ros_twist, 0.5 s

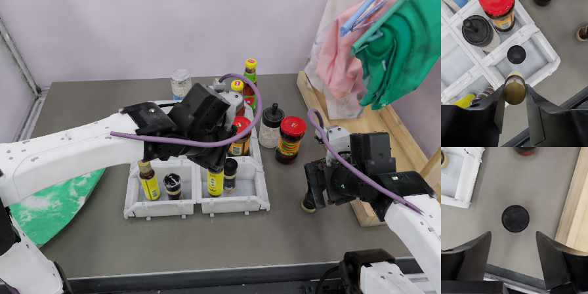R 207 -272 113, 64 21 -74, 30 -95 -1, 70. L 259 -29 192, 56 -41 -72, -60 -80 -1, 28. Camera -197 -7 765, 64 -4 -76, -6 -100 0

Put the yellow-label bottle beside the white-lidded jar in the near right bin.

right_twist: {linear: {x: 0.013, y: 0.003, z: -0.018}, angular: {x: 0.00, y: 0.00, z: -0.01}}
right_gripper: {position: 0.071}
left_twist: {linear: {x: -0.001, y: 0.001, z: -0.050}, angular: {x: -0.01, y: 0.00, z: 0.00}}
left_gripper: {position: 0.000}
